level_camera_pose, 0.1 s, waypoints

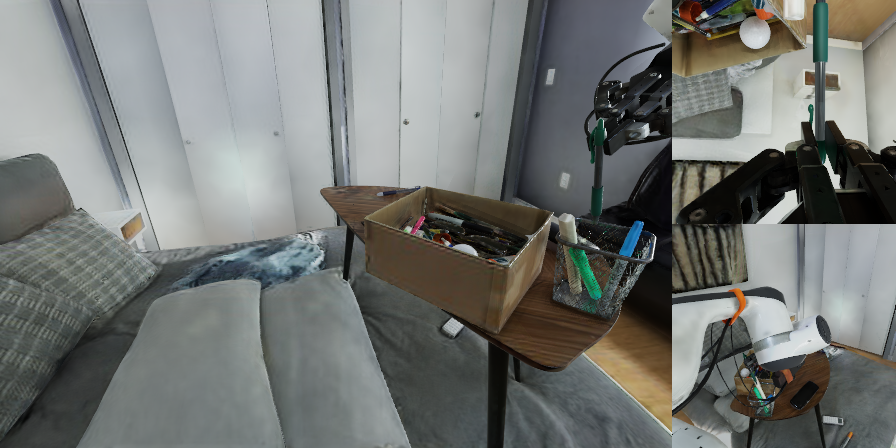R 303 90 373, -79 55 -27, 32 0 -95, 14. Camera 332, -3 43 90, 100 6 0
R576523343421555473532500405014

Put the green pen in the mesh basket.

R577526344420555474531500405000
